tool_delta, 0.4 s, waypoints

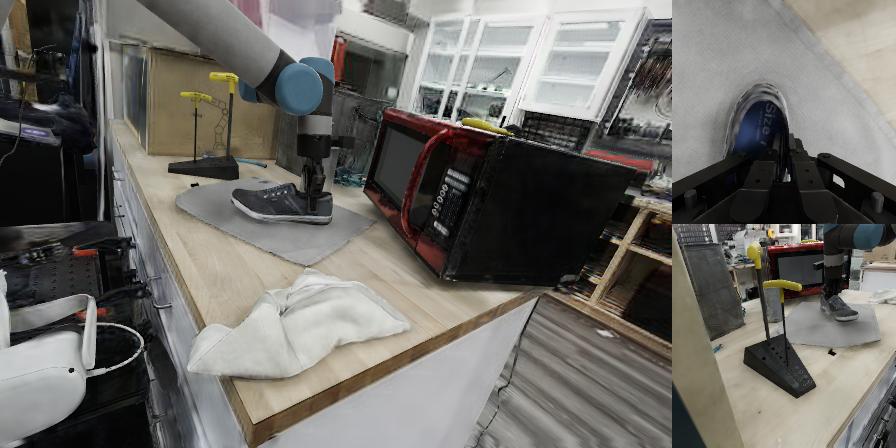R -11 245 714, 13 98 -12, 28 -15 -95, 5. Camera 301, 7 37 93, 98 -18 0

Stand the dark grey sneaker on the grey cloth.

R499500502500500500534
